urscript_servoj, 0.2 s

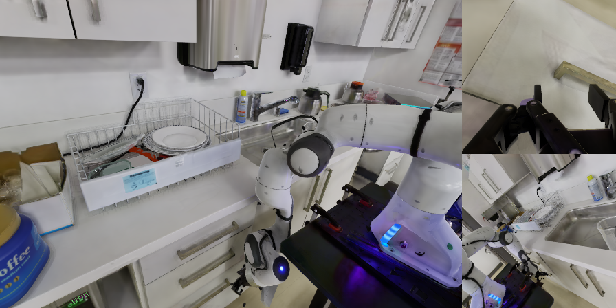R joints 27 99 10 -82 -146 142 143, 359 269 301, 51 4 -86, -38 90 -19, 53. Camera -39 691 1252, 67 -55 -50, -60 -79 7
servoj([0.4793, 1.7298, 0.1752, -1.4321, -2.5498, 2.4843, 2.4915])
rq_move(101)

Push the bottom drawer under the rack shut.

servoj([0.4719, 1.7218, 0.1817, -1.4554, -2.5333, 2.5054, 2.4977])
